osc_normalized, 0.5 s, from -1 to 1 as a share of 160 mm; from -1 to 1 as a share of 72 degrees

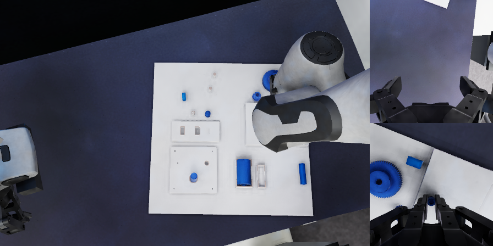R 401 -285 44, 0 0 -100, -100 -5 0, 11. L 325 256 304, -3 -1 -100, -100 -1 3, 85. Camera 166 19 990, 27 -8 -96, -28 -96 0

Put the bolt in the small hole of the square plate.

[-0.094, 0.268, 0.190, 0.000, 0.000, 0.000, 1.00, 0.000, 0.000, 0.000, 0.000, 0.000, 0.000, -1.00]
